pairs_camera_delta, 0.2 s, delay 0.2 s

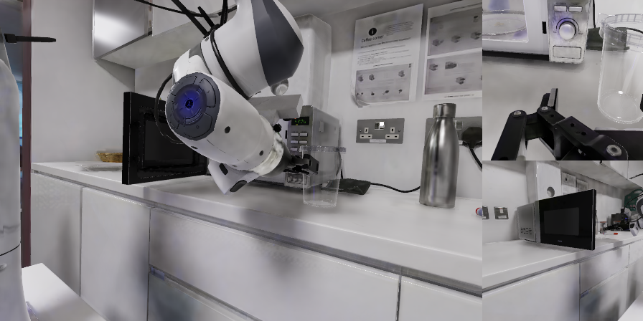R 107 22 546, 46 23 85, 87 5 -49, 88. Camera 120, 4 -100 -4

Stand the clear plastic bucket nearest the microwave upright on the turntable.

position x=+38 y=+27 z=-24 rotation rx=-0.3 ry=+4.9 rz=+0.8 grip=-1
